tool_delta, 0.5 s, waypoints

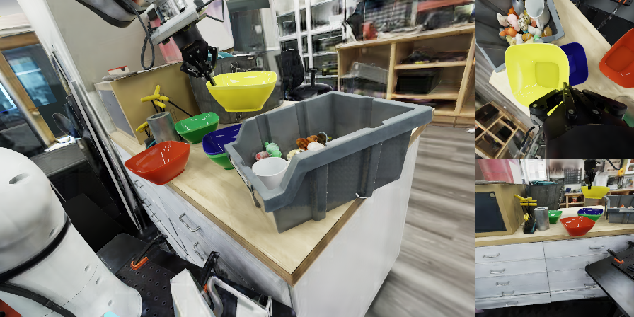R -101 91 689, 24 97 -1, -96 24 13, 3. Camera 357, -11 46 88, 97 22 0

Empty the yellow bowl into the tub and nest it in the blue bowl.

R521513543518491464498
